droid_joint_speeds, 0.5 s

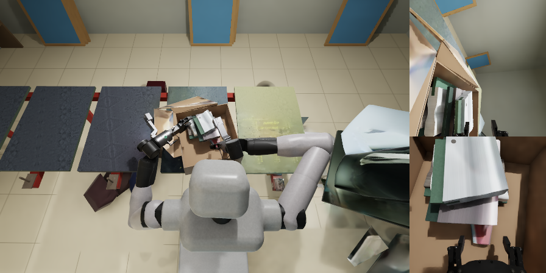R joints 96 35 -108 -120 137 13 -63, 407 -17 68, 50 20 -84, 36 -93 0, 70. L joints -3 27 -5 -121 -134 32 47, 476 139 181, 71 -65 -25, 10 -26 96, 40. Camera -112 46 1099, 48 1 -88, 1 -100 -1

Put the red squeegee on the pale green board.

[-0.14, -0.14, -0.07, 0.24, -0.13, -0.05, 0.11, 0.06, 0.00, 0.00, 0.00, 0.00, 0.00, 0.00, 0.00, 0.44]
